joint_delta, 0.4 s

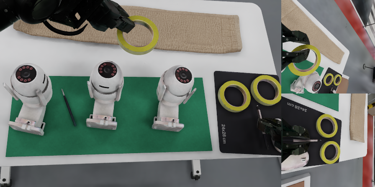R joints -33 -95 80 -101 -89 2 -4, 365 -528 33, 58 2 -81, 4 -100 0, 8. L joints -82 19 -72 -79 72 60 -4, 586 -80 233, 35 -55 -76, -84 -54 0, 17. Camera 152 -3 851, 35 -15 -93, -5 -99 14

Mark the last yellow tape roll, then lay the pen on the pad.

R507516508520507492503492 L500500500500500500500483
